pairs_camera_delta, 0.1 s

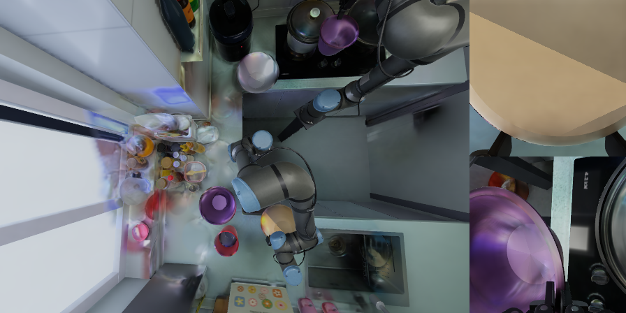R 517 -691 680, 2 50 86, 1 -86 50, 8. L 267 530 891, 8 8 99, 92 37 -11, 88. Camera 1000, -9 -8 -99

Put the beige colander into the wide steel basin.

R: position x=+0 y=+0 z=+0 rotation rx=+0.0 ry=+0.0 rz=-0.1 grip=-8 | L: position x=-2 y=+3 z=-29 rotation rx=+0.3 ry=-0.1 rz=-0.5 grip=-4
